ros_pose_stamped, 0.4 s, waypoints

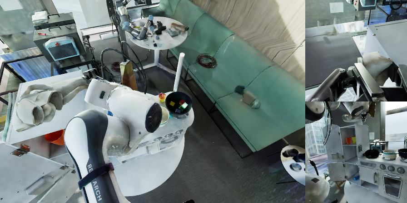R 722 92 886, 83 48 -30, -34 0 -94, 42. Camera 298 -18 1284, 53 -19 -82, -33 -94 0
pose: {position: {x: 0.7215, y: 0.0916, z: 0.8857}, orientation: {x: -0.662, y: 0.458, z: -0.253, w: 0.537}}
gripper: {position: 0.0421}

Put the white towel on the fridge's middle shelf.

pose: {position: {x: 0.7186, y: 0.0904, z: 0.8839}, orientation: {x: -0.663, y: 0.465, z: -0.247, w: 0.532}}
gripper: {position: 0.0017}
